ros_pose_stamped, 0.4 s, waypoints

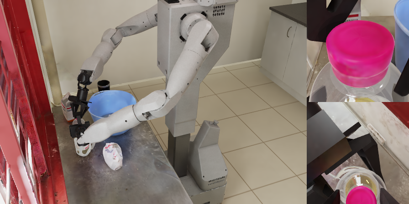R 667 79 262, 39 48 -79, 77 -63 -1, 39. L 669 73 188, -2 -94 -33, -100 2 -1, 64. Base. Head 0 61. Camera 753 1529 1307, -28 -77 -56, -94 34 0
right_pose: {position: {x: 0.6672, y: 0.0787, z: 0.2619}, orientation: {x: -0.855, y: -0.403, z: -0.294, w: 0.144}}
right_gripper: {position: 0.0391}
left_pose: {position: {x: 0.6688, y: 0.0732, z: 0.1885}, orientation: {x: 0.569, y: -0.583, z: 0.409, w: 0.411}}
left_gripper: {position: 0.0642}
base: {forward: 0.0000, left: 0.0000, turn_left: 0.000}
head: {pan: 0.000, tilt: 1.057}

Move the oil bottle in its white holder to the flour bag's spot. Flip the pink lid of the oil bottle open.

right_pose: {position: {x: 0.6657, y: 0.0770, z: 0.2618}, orientation: {x: -0.857, y: -0.404, z: -0.289, w: 0.139}}
right_gripper: {position: 0.0388}
left_pose: {position: {x: 0.6678, y: 0.0712, z: 0.1904}, orientation: {x: 0.569, y: -0.582, z: 0.409, w: 0.411}}
left_gripper: {position: 0.0229}
